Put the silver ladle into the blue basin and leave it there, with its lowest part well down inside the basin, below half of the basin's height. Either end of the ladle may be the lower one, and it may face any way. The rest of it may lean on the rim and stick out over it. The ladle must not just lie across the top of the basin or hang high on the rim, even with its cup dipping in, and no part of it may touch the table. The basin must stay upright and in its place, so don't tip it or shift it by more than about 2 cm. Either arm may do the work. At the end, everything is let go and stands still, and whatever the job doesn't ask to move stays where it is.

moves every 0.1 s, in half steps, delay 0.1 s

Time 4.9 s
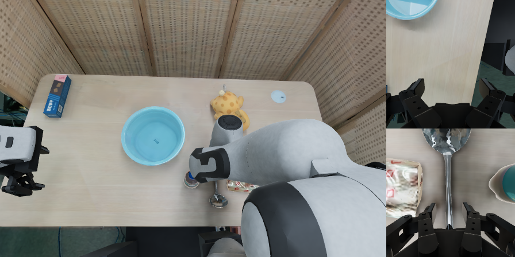C567 R534716294501598479400500496042e543557246 L407644278503600499514499401085e423559161

R500506500
hold
hold
hold
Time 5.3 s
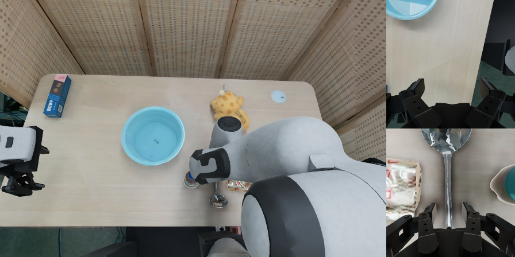C567 R534718294501598479400500496042e543558248 L407644278503600499514499401085e423559161

hold
R500500500500500500460
R500500500500500500460
R500500500500500500461
R500500500500500500471
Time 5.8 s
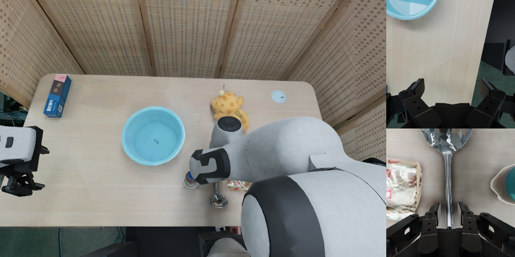C567 R534718294501598479400501495024e543558248 L407644278503600499514499401085e423559161

R500500500500500500481
R500500500500500500488
R500500500500500500488
R500500500500500500488
R499482507
R500464516
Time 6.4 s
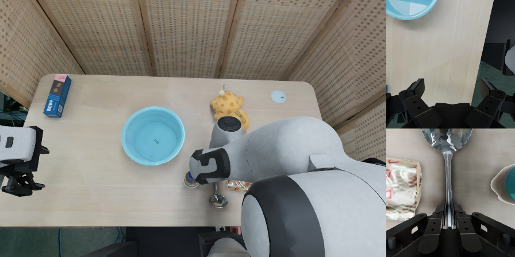C567 R534717294502598479400501495012e543558247 L407644278503600499514499401085e423559161

R496430530
R492412539
R489406545505490502490
R487412546511484503490
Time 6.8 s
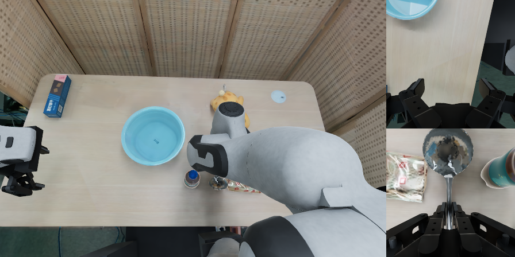C567 R533703302502598481400501494010e540554236 L407644278503600499514499401085e423559161

R481420543514484504491
R476420548514482504495
R468422557514482504500
R462428556512484505500
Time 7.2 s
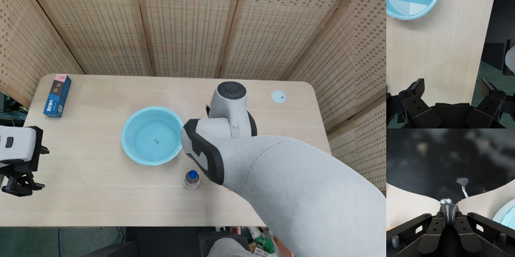C567 R529685313502600492402501481002e538552224 L407644278503600499514499401085e423559161

R453436556512482505500
R447442557512482505499
R444458548509486504499
R446472539507488505499
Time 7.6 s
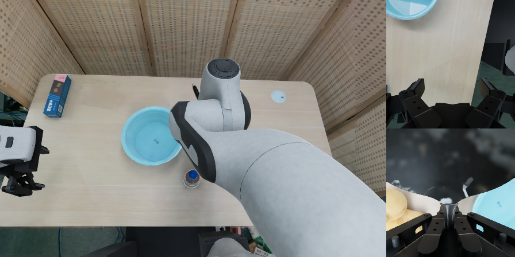C567 R519672325500600502405501468002e536551222 L407644278503600499514499401085e423559161

R451482532507488505499
R444484531509488504499
R438488528509488504499
R437494526507488505499
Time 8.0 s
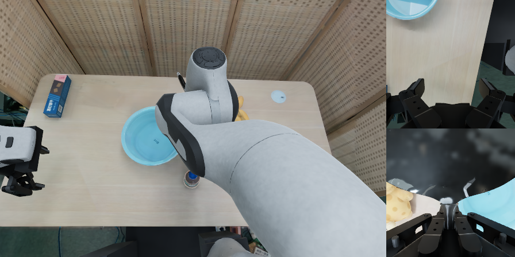C567 R507667332497600508408500460002e536552224 L407644278503600499514499401085e423559161

R439500523507490505499
R437502519509488504499
R433504515509488504499
R435508511507490505499
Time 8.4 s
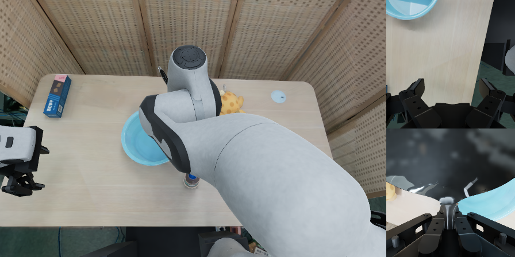C567 R494667337492599514412500452002e535552229 L407644278503600499514499401085e423559161

R435512511508488507499
R436514508508488507499
R434516501507488505499
R438516500507490505499
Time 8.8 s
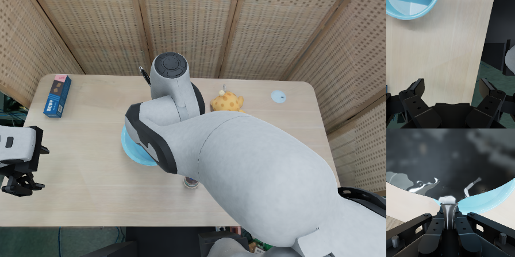C567 R480669338486597519417499444002e533554233 L407644278503600499514499401085e423559161

R440514499507490505499
R465510499505494504499
R474508499504496503499
R474508499504494503499
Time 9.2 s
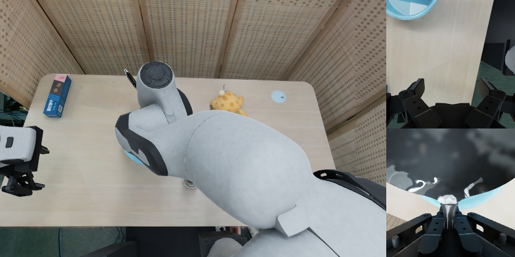C567 R469672338482596523420500439002e532555237 L407644278503600499514499401085e423559161

R468512495504494503499
R476508498504496503499
R485504502
R484504500501498502499
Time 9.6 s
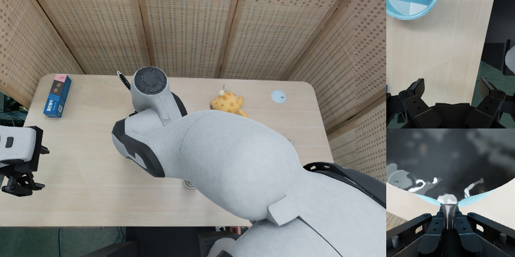C567 R464673337480595524423500436002e531556239 L407644278503600499514499401085e423559161

R484506500
R486504499501496502499
R486504499
R487504498503498501499
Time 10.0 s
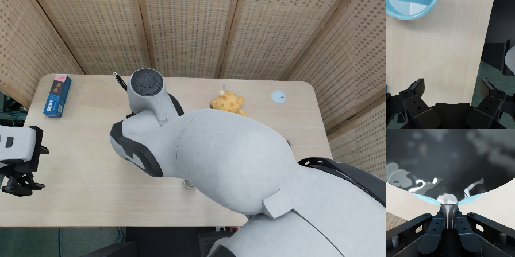C567 R461674337479595525424500435002e530556241 L407644278503600499514499401085e423559161

R493504499
hold
hold
hold
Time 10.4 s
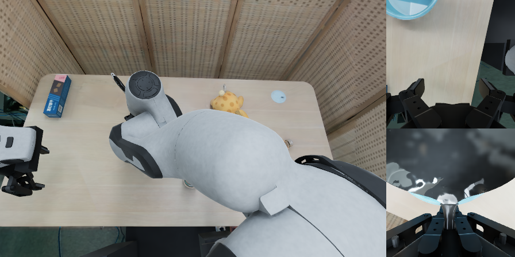C567 R460675336478594525424500435002e530556241 L407644278503600499514499401085e423559161

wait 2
R494512494503488505499
R488526486507478508499
R486544478507472512499
R484548479509468511499
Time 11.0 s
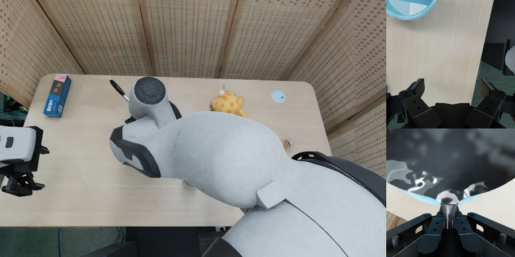C567 R458678335472593526432500426002e530557244 L407644278503600499514499401085e423559161

R485548486508466514498
R489550488507466512498
R492554491506466515498
R491554492506466515498
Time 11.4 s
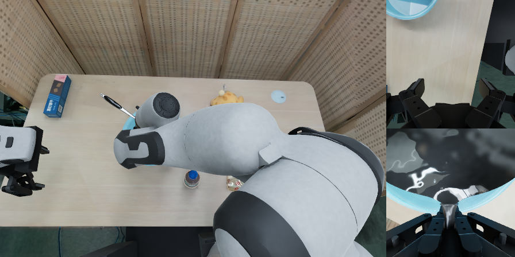C567 R455689331459588522453500412002e536563255 L407644278503600499514499401085e423559161

R492552493504466516498
R495548496503468514498
R496526500503480510498
R497522499502492503498
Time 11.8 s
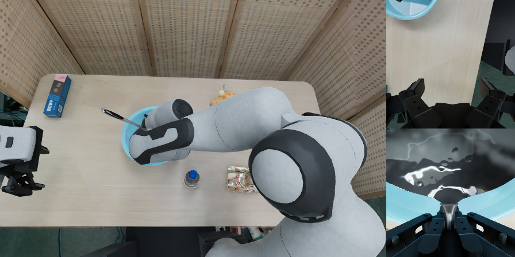C567 R454700330446583513475499403002e549574271 L407644278503600499514499401085e423559161

R495520496501496502498
R495526496
R502524503501498502498
R502518503
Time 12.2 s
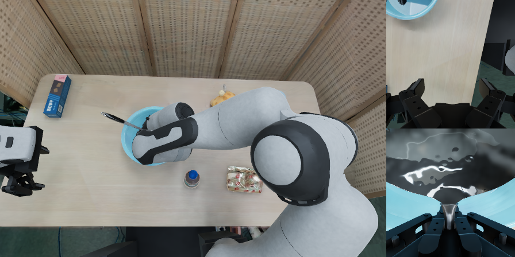C567 R454705329444582512478499402002e551579275 L407644278503600499514499401085e423559161

R496510500500496500498
R497514499
R501516502
R501516502501498502498
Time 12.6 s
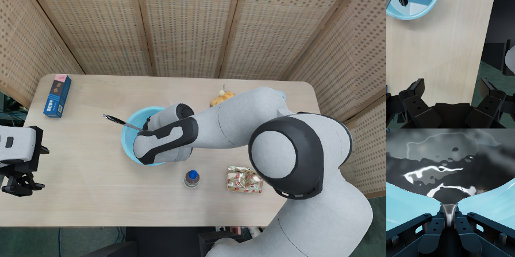C567 R454708329444582511480499402002e551582277 L407644278503600499514499401085e423559161

R496508500
hold
hold
hold
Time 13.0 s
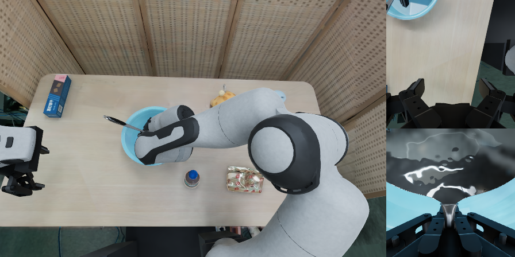C567 R453710329443582511481500402002e552584279 L407644278503600499514499401085e423559161

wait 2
R502508499
R502516499
R502522499499500498498
R500520500
R499512503
R498512501
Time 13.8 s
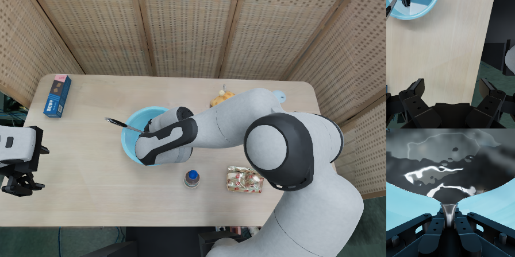C567 R454713329444582510481499402002e551585280 L407644278503600499514499401085e423559161

R501516502
R498516501
R498508501
hold
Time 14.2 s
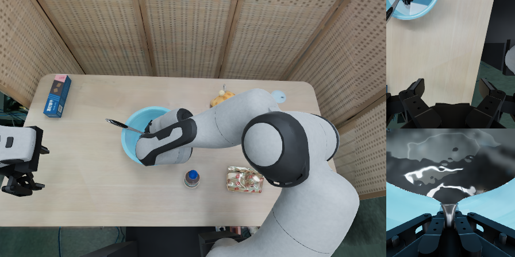C567 R454715329444582510481499402002e550587281 L407644278503600499514499401085e423559161

hold
hold
R501500502502500499514
R501500502502500499507
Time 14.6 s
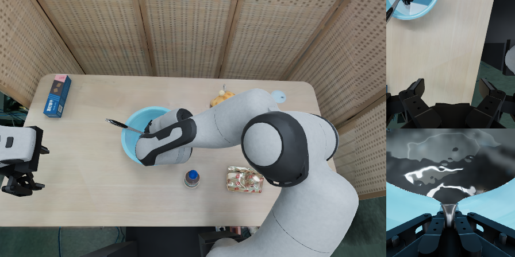C567 R454715329444582511481500402003e550587281 L407644278503600499514499401085e423559161

R500502500500500500505
hold
hold
hold
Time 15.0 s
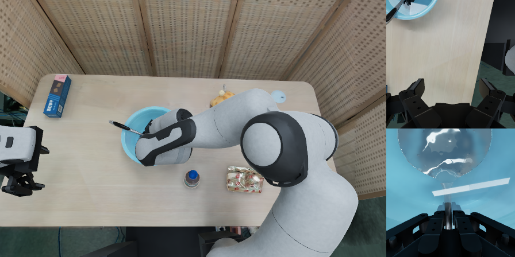C567 R454715329444582511481500402009e550587281 L407644278503600499514499401085e423559161

hold
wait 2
R500500500500500500534
R500500500500500500534
R500500500500500500530
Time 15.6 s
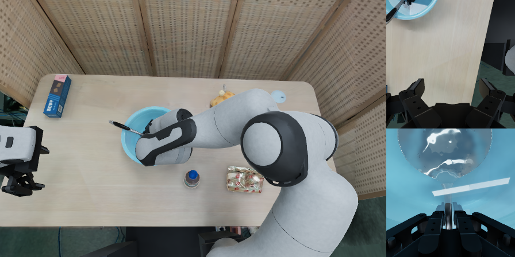C567 R454716329444582511481500402017e550587282 L407644278503600499514499401085e423559161

R500500500500500500521
R502490499500500500512
R502480499
R506452499
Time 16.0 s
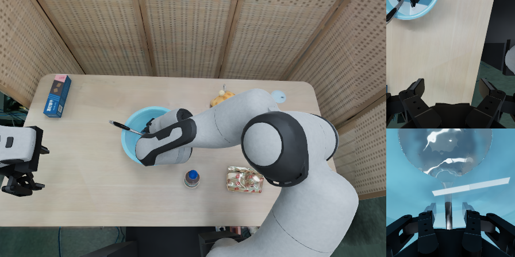C567 R454715329444582511481500402042e551586281 L407644278503600499514499401085e423559161

R510432497
R513412495
R516404491
R516398491
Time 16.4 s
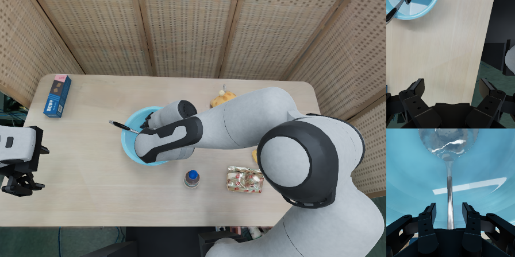C567 R455700329444582511481500402042e554577272 L407644278503600499514499401085e423559161

R517396493
R512406493
R512418493
R508458493
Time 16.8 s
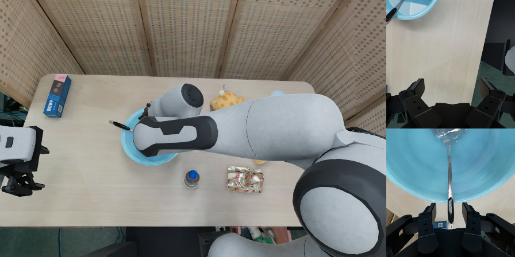C567 R458679329444582511481500402042e558566258 L407644278503600499514499401085e423559161

R504490495
R500508496
R498504497
hold
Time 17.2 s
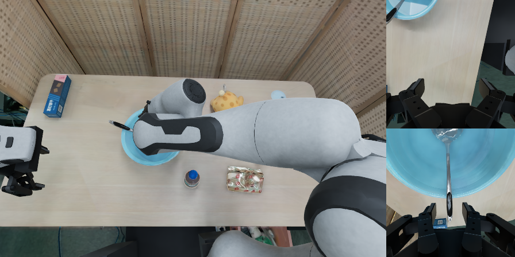C567 R458676328444582511481500402042e559564254 L407644278503600499514499401085e423559161

hold
hold
hold
hold
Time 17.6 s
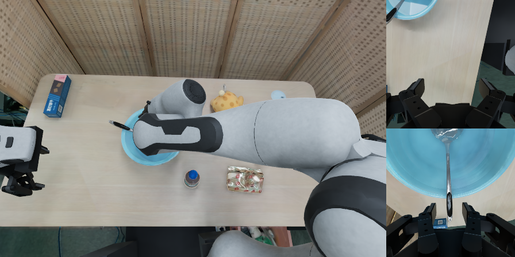C567 R458676328444582511481500402042e559564254 L407644278503600499514499401085e423559161

hold
hold
hold
hold
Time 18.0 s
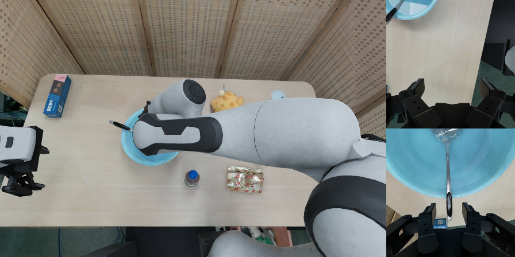C567 R458676328444582511481500402042e559564254 L407644278503600499514499401085e423559161

hold
hold
hold
hold
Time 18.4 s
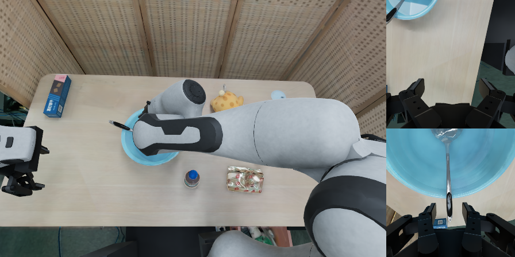C567 R458676328444582511481500402042e559564254 L407644278503600499514499401085e423559161

done
